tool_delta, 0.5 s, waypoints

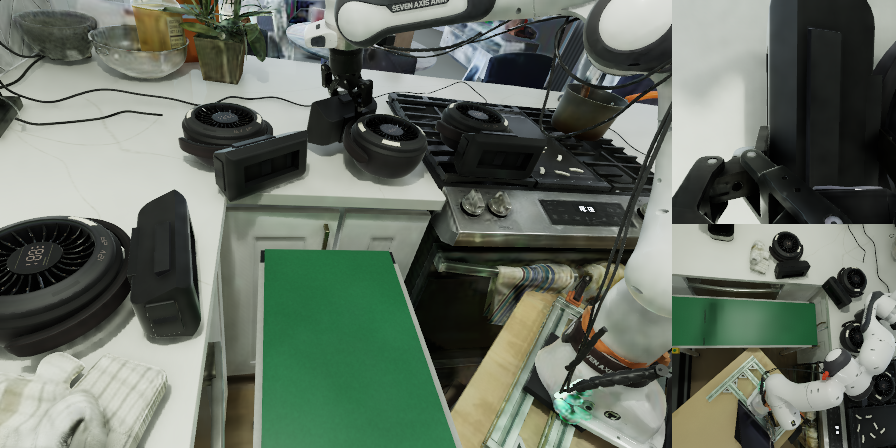R 82 360 887, 18 96 20, 73 1 -69, 77. Camera 486, 10 63 77, 99 -15 0

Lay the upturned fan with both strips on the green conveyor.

R462550349495494532460
